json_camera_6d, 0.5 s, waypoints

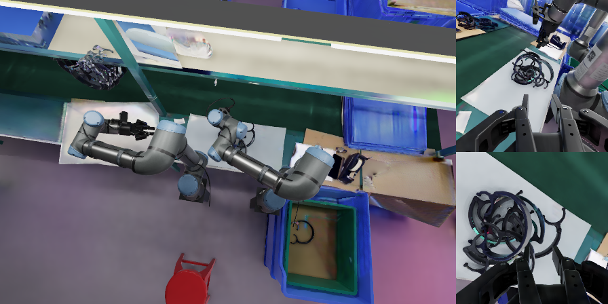R 49 -134 1286, 36 10 93, 87 -40 -29, 34. L -419 -117 1180, 91 6 41, 20 80 -56, 34. Camera 1429, 0 -27 -96
{"right": {"position": [0.049, -0.134, 1.286], "rotation": [-0.343, -0.909, 0.235, 0.867, -0.403, -0.294], "gripper": 0.034}, "left": {"position": [-0.419, -0.117, 1.180], "rotation": [0.367, -0.594, -0.716, 0.202, 0.802, -0.562], "gripper": 0.034}}

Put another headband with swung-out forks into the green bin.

{"right": {"position": [0.034, -0.143, 1.335], "rotation": [-0.365, -0.899, 0.240, 0.854, -0.427, -0.299], "gripper": 0.034}, "left": {"position": [-0.420, -0.117, 1.180], "rotation": [0.367, -0.594, -0.716, 0.202, 0.802, -0.562], "gripper": 0.034}}
